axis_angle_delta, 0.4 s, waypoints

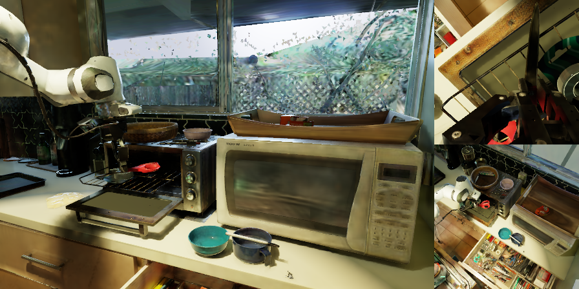R 613 74 201, 6 -7 -100, 50 87 -3, 18. Camera 25 -605 436, 86 48 -19, 48 -88 -1

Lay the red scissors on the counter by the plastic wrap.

position: -3.1 0.0 0.9; rotation: 0.90 -0.43 0.06 1.8; gripper: 0.0
